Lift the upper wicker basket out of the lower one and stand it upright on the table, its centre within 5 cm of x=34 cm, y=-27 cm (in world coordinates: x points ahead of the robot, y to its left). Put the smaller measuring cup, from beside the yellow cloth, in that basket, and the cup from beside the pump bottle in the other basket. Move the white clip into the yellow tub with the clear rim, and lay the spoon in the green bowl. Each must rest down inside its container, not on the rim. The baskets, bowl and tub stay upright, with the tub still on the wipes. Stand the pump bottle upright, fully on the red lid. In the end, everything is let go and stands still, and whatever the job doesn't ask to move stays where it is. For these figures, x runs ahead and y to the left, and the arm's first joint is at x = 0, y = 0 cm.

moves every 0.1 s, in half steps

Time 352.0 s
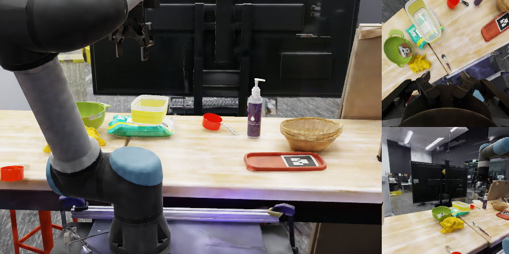C520 R459562558500600501584500445085

R514504499502504500460
R526510499504508499460
R563522498507518497460
R595536498509526496490
R636552496515538495460
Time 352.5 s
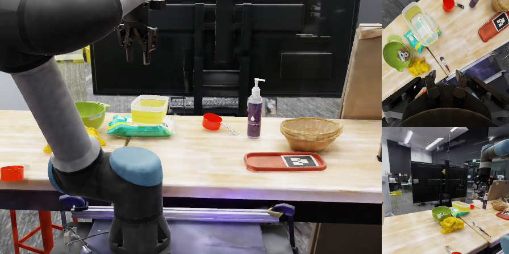C520 R465564558501600504580501440050

R668564496519546494473
R690572494521552494483
R702576494524554495483
R708578493526556495500
R712580492526558497500
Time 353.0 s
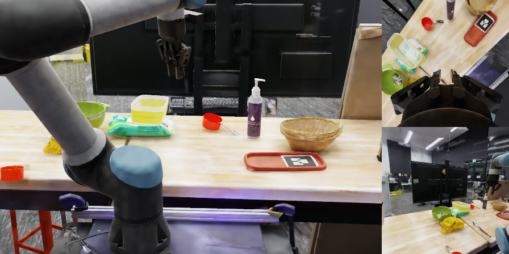C520 R493574558507599514562507422028

R714580491528558499500
R714582489529558501500
R714582489529558503500
R714582489529556505500
R714584489529556505500
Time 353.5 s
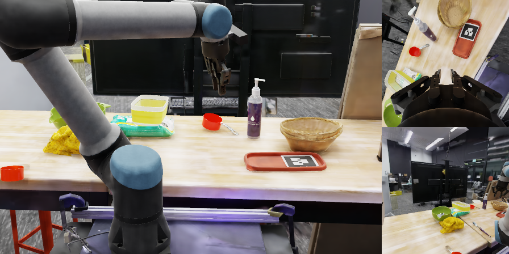C520 R525585558513596526536520409028

R712584492532556506500
R712586492532556508500
R712586492532554510500
R710588490533554512500
R710590490535552512500
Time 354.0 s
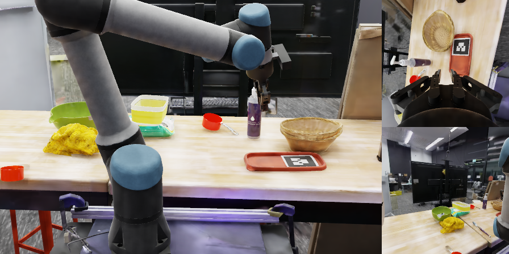C520 R558597557519591538508537407028

R694588491533548512500
R680586492531544512500
R639572494524534510500
R605562494518526509500
R566544495511516506500
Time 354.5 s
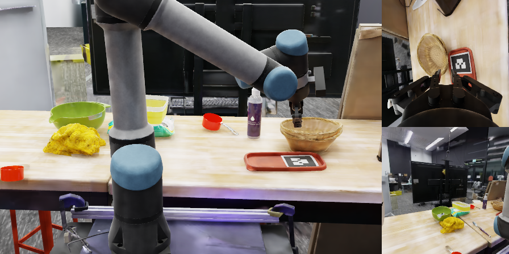C520 R582608557523586546487550414028

R538528497507510505500
R520518498502506502500
R508510500
R504506499
R502504500
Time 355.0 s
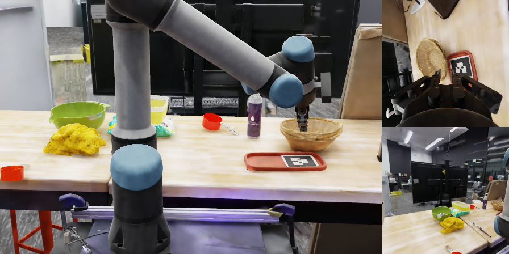C520 R586610556524585547484551416028

hold
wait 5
R503510506500498502500
R510520510500494502500
R518538521500492502500
R526552530502490500500
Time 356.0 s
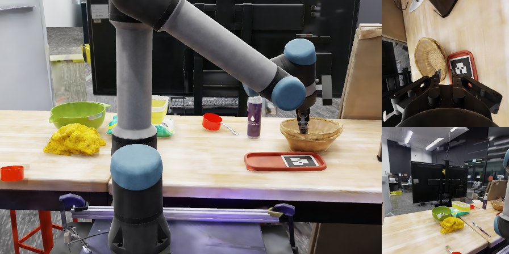C520 R586613557522585547484551415028

R524552532502492500500
R522550530
R517538525
R512528518
R509518513
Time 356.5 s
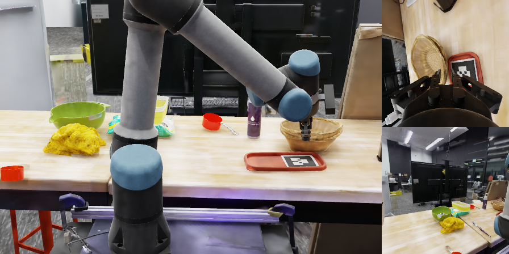C520 R589620561521585548487551415028

R505510507
R505504505500500498472
R505500503500500498472
R502500502500500500472
hold
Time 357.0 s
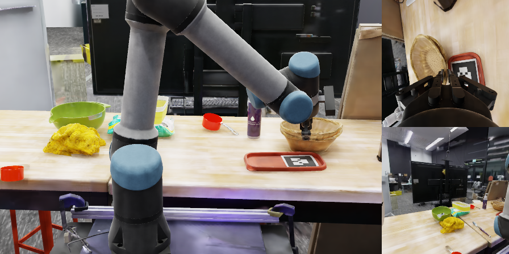C520 R590621562521585548487551415009

R502498500500500500488
R500498500500500500494
R500498500500500500494
R500500500500500500494
hold
R500486500
R500474500
R500446500
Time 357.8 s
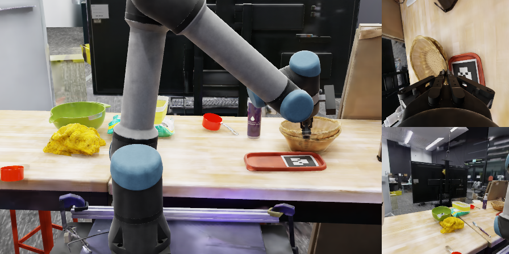C520 R590620562521585548487551415006

R500420500
R481392485498492500494
R463372468498484500494
R427374437494468501494
R395382408494452499494
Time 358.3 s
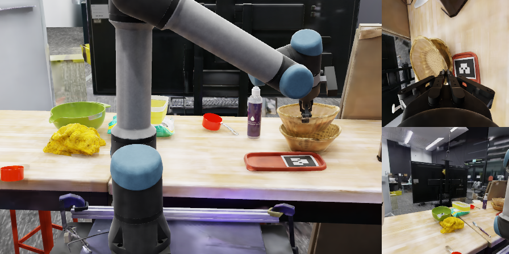C520 R586605559517586548492550414006

R360406397494438499494
R333426394494426501494
R310458421498420500494
R292486448500416502494
R287520484504418501494
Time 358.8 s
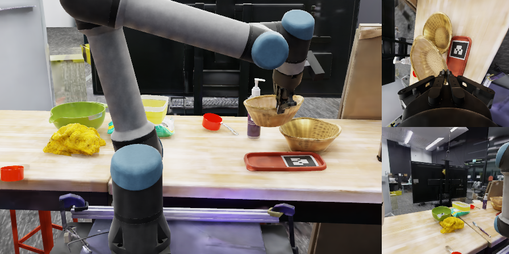C520 R562595546499587549525548416006

R286546511508422500494
R317576521509434502494
R348600525509446502494
R394598520506462501494
R431588513504476501494
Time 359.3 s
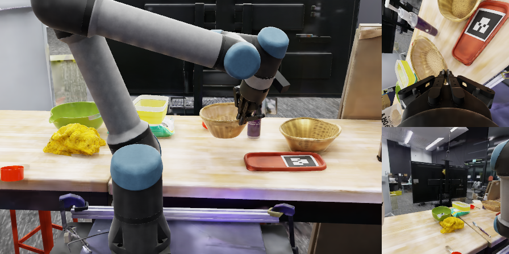C520 R538604548483586549548551429006

R461562508502486500494
R478540504502494500494
R490524502
R494514501
R496508501
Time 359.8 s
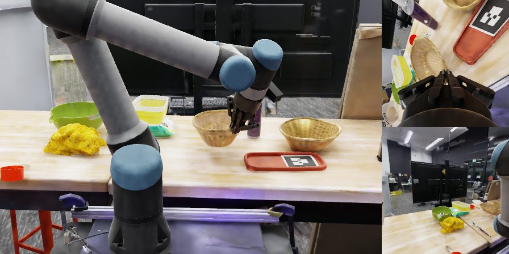C520 R533612549480585549552551432006

R498506500
R498504500
hold
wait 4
R500508500
R500518500
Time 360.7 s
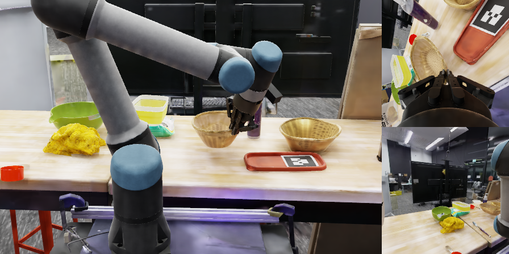C520 R533613549480585549552551432006

R500532500
R500544500
R500544500
R500542500
R500534498
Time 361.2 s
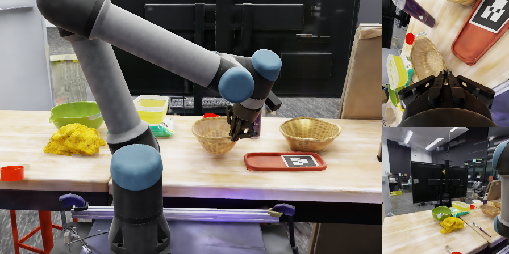C520 R533618549480585549552551432006

R500526498
R500518498
R500512500
R502506500500500500522
R502504500500500500522
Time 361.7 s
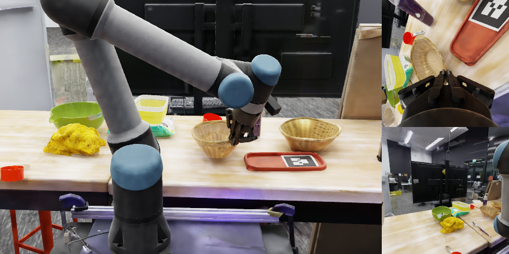C520 R533621549480585549552551432006

R500502500500500500522
R500502500500500500522
R500500500500500500510
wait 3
R503488493
R506476487
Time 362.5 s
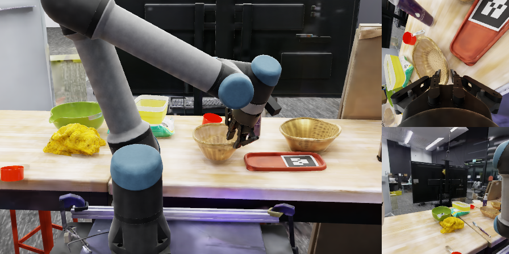C520 R533621548480585549552552432028

R505446483
R504416481
R468402504492506502500
R432398525488514502500
R384412555481522506500
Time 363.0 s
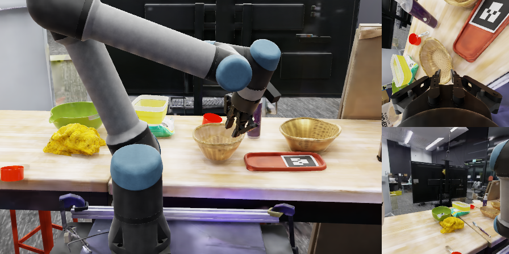C520 R530610548480586548550551430028

R350428576477528506500
R324448589473532507522
R309462596471536506522
R301476599471538506522
R296486602473538505521
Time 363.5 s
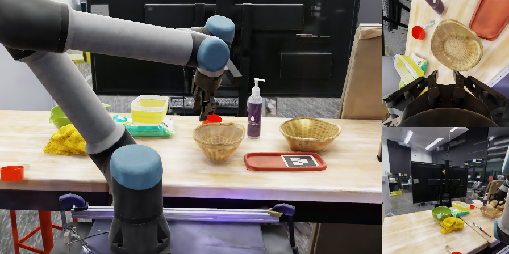C520 R504603561484591538536541416046

R294494603472540503507
R294498603474540503500
R294500605474540501500
R294500605474540501500
R292502607473540499500
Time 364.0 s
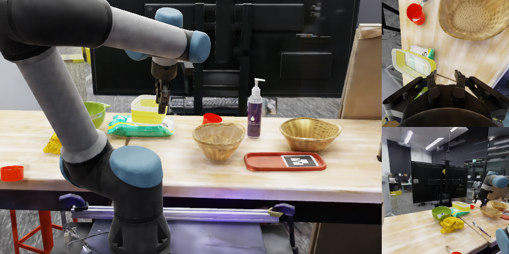C520 R477603575488595528519529406050

R292502607475542499500
R292504607475542499500
R291506607475542497500
R291508607477542496500
R291510607477542494500
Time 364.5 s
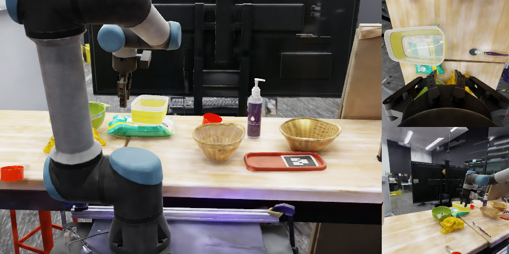C520 R444604593493599515496515401050

R290516606477542494500
R292520605477542494500
R305528597478538494500
R320534590480536494500
R361538570484528493500
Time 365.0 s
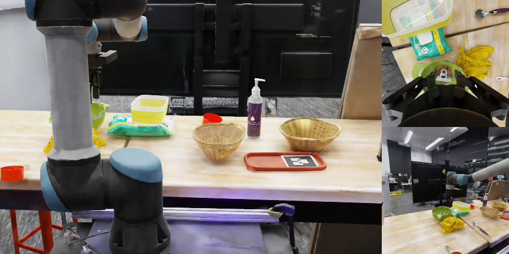C520 R414607608498600504476503403050

R396540551489520494500
R435532531493512495500
R463522517495508497500
R480512510
R491504506
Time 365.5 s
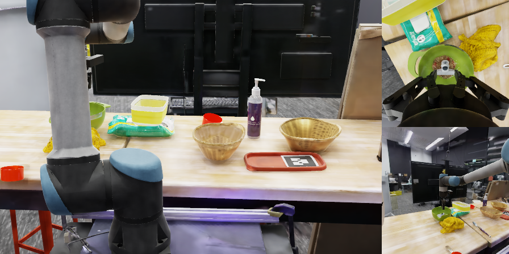C520 R404612613500600500469500405050

R494500503
hold
hold
hold
hold
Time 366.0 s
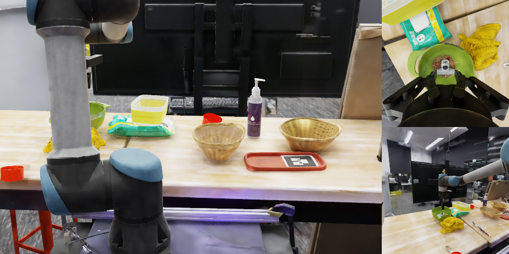C520 R404612613500600500468500405050

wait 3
R500512500
R500524500
R498556502500498502500
R498584502
R498596500
R498598500
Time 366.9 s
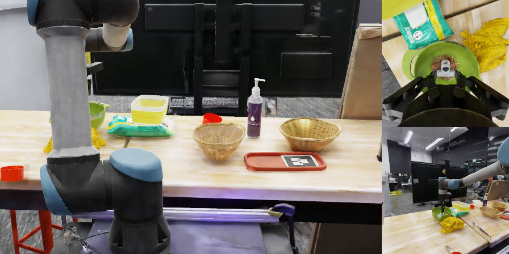C520 R403620614500600500469500405050

R500584498
R500570498
R502552498
R502538498
R502526498
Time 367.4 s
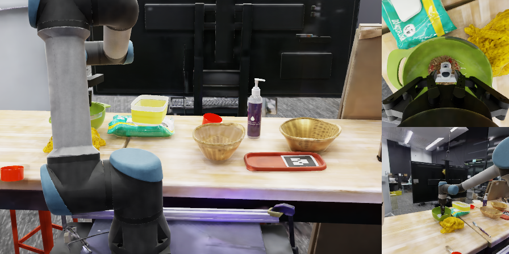C520 R403629614500600500469500405050

R502516498
R502510498500500500460
R502508498500500500460
R502506500500500500460
hold
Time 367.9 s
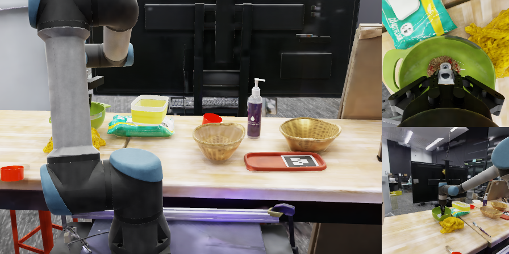C520 R403631614500600500469500405033

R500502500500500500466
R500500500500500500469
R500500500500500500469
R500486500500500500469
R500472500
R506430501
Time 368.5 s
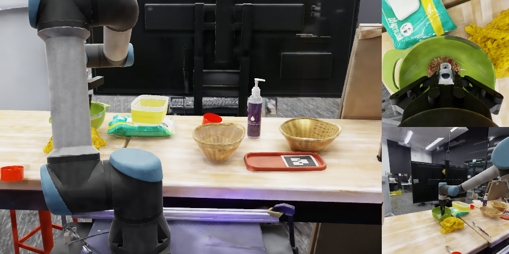C520 R403630613500600500469500405031

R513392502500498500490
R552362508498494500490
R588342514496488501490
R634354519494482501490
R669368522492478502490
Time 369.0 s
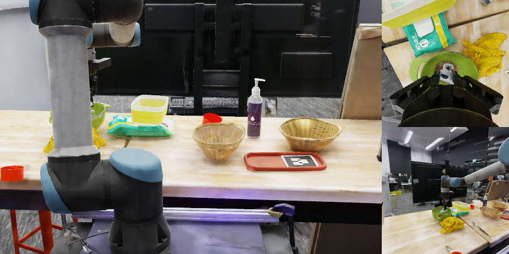C520 R413613615500600497473497404027

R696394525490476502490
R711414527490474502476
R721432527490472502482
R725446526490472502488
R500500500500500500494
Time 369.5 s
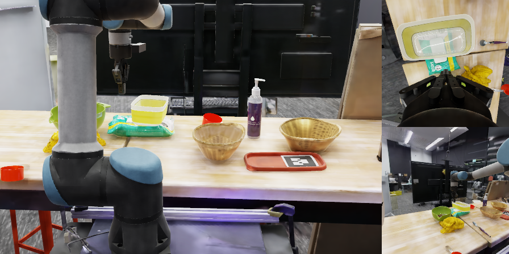C520 R443602619499600492486492401001

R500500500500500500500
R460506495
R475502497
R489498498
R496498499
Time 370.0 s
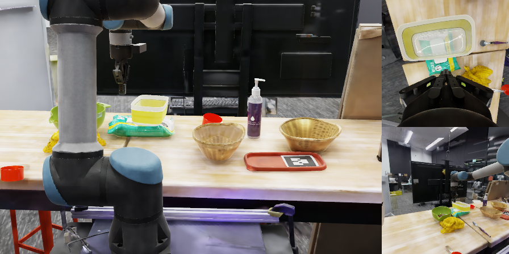C520 R441603619499600492485492401001

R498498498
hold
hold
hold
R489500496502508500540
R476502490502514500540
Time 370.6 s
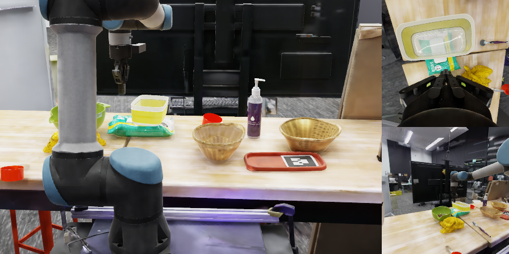C520 R440603618499600492484492402001

R443506478504536497540
R410512466506556497540
R372518451509580494533
R342524439511598494518
R335530436511602496508
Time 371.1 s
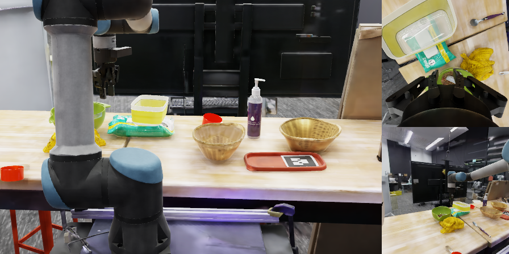C520 R425605613500600495455496411045

R339536437511600496508
R374538451508580498500
R407540463506560499500
R443530478504538499500
R467520488502522500500
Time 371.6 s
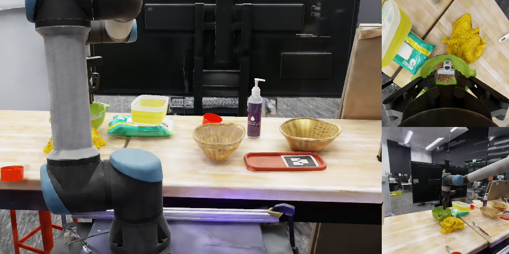C520 R408610606500600499424499435049

R485514495502510500500
R493508497
R498506500
R500504500
hold
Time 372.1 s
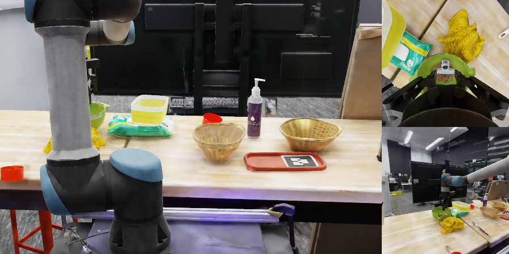C520 R406612605500600500422500437049

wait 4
R500512500
R500524502
R500554502
R502582502500498500500
R502592502
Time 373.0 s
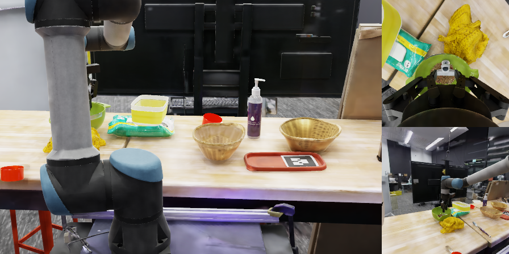C520 R406617606500600500422500437049

R502592502
R502578500
R502564500
R502546500
R502534500
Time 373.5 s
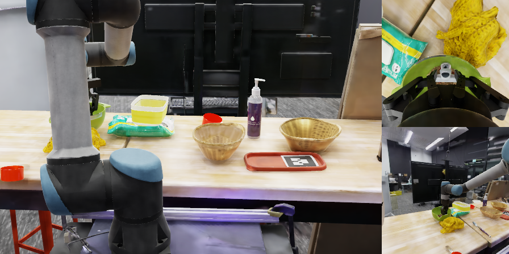C520 R406629606500600500423500437049

R502520502
R502512502
R502506502500500500460
R502504502500500500460
R502502502500500500460
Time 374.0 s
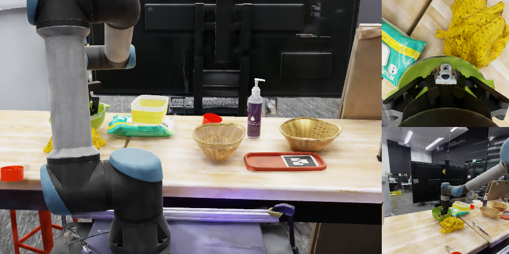C520 R406631606500600500423500437041

hold
R500500500500500500466
R500500500500500500469
R500500500500500500469
R500486500498500500469
R500470500
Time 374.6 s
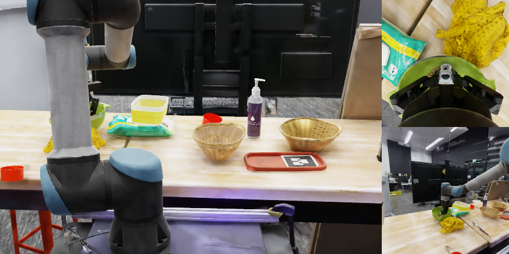C520 R406631606500600500423500437031

R506430501498496500490
R511390504
R550358515498480500490
R584340525496466501490
R629348536494448501490
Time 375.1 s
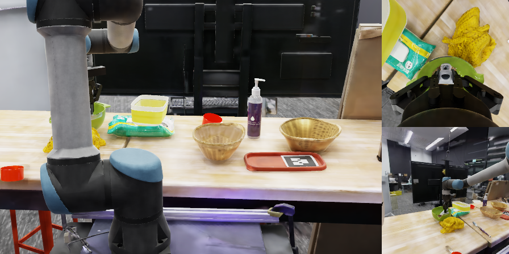C520 R412616607500600498427499431031

R661362544493434503490
R687384550491424504490
R704404552491418506490
R714424555489414508490
R720440555489412508490
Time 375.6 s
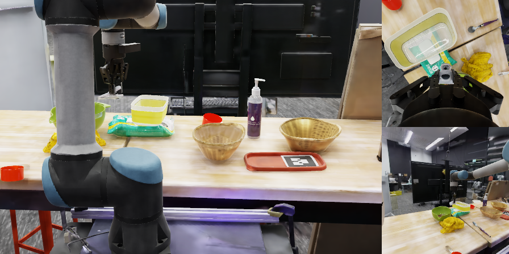C520 R439601615500600492459493409031

R706472552489418508490
R691500549491424508490
R641524536493444507490
R599538526495462505490
R558532515498478502490
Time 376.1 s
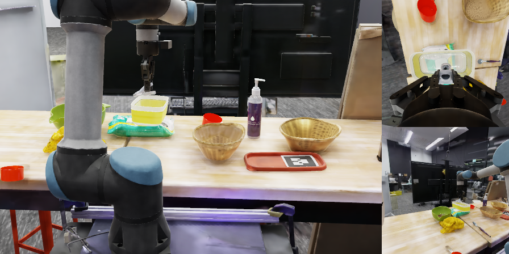C520 R464601621499599488493488401031

R531522510500488502490
R515512505
R507506503
hold
hold
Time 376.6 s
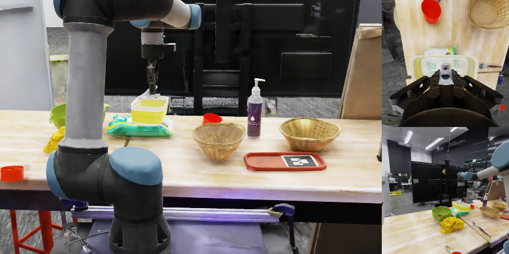C520 R467603622499599488497488401031

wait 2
R498510500
R498520500
R498550500
R500574498
R500584498
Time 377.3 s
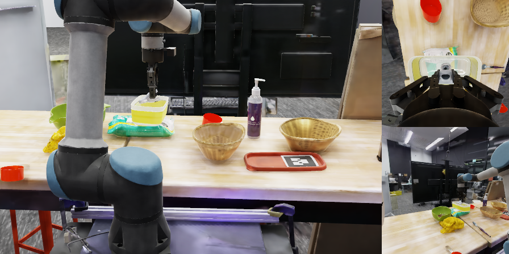C520 R467608622499599488497488401031

R500586498
R500572498
R500560500
R500544500
R500532500
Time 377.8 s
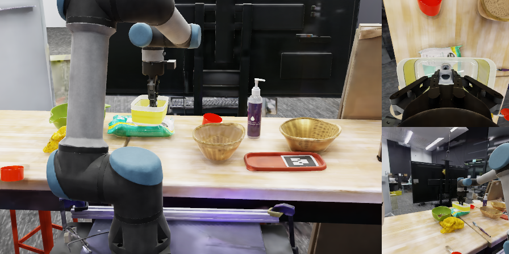C520 R467618622499599488497488401031

R500520500
R500512500
R500506500498500498516
R500504500498500498516
R500502500498500498516
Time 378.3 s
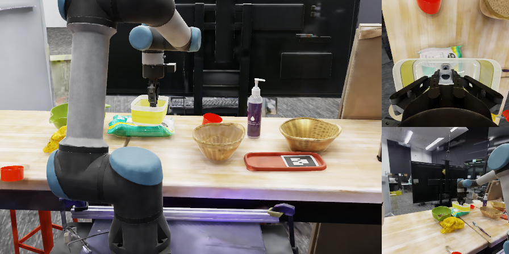C520 R467621622499599487497487401034

R498500500500502500516
R498498500500500500510
R498496500
R498496500
R498496500
hold
R500484502
R501470504
R501434504
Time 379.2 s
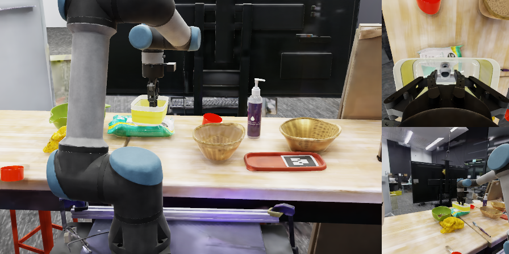C520 R467620622499599487497487401047

R501404504
R494392467502480502500
R489388431505462505500
R481410377507434507494
R474434334508410509494
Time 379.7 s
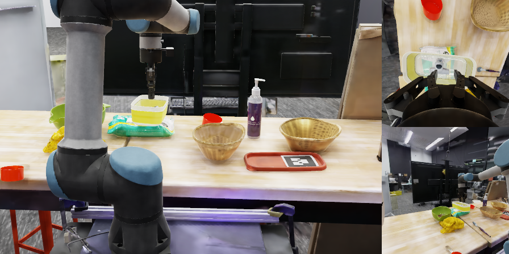C520 R466605615500599488511489401047

R470460302510394510494
R469478284510386510490
R469492274510380508500
R468500270510378508500
R468514270509378506500
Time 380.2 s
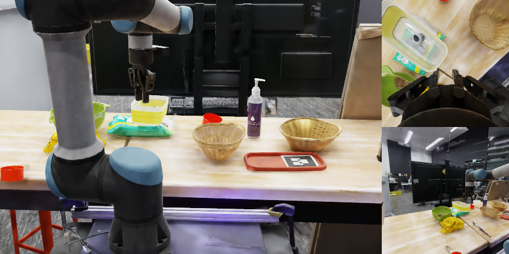C520 R461601584500600493565495424037

R466528272509378506500
R468560282509384504500
R470588292509390502500
R476618332509412502500
R481640369506430501500
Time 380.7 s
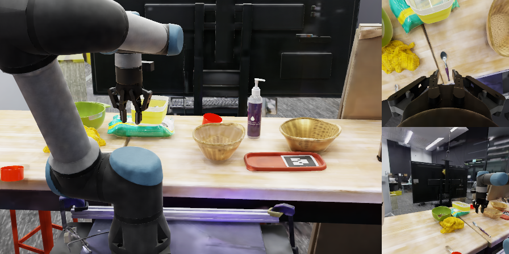C520 R456609552500600498596499472037

R488630415504454501500
R492612449502472500500
R496576470502486500500
R499548484500494500500
R500526492
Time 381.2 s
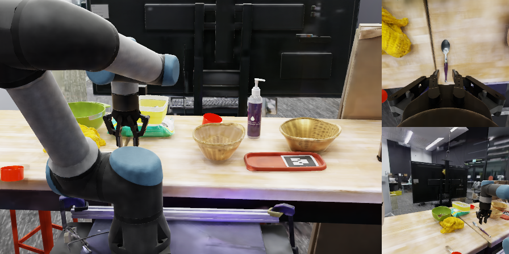C520 R455624544500600500599500487037

R501514496
R502508498
R502506498
R502506498
R502504498
